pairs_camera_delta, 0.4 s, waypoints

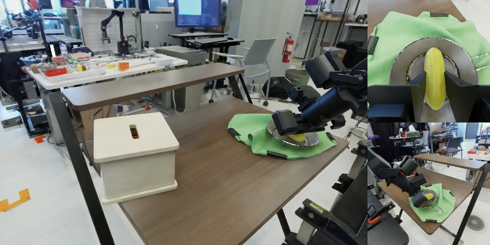R 306 25 623, -18 44 88, 97 -10 24, 22. Camera 335, 3 -89 -46

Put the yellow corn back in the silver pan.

position x=-1 y=+0 z=+2 rotation rx=-0.3 ry=+0.0 rz=+0.1 grip=-7
